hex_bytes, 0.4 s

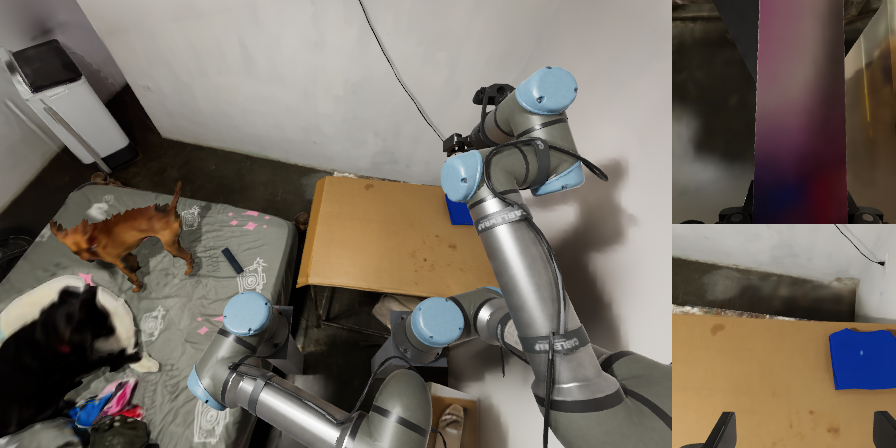R 342 552 561, 4 88 47, 100 -1 -5, 88. L 261 1354 -74, 6 96 28, 97 0 -23, 48. Camera 1874, 1 85 53, 100 -1 0

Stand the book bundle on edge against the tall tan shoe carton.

8008008008008008000007CB85A8F4800800800E48
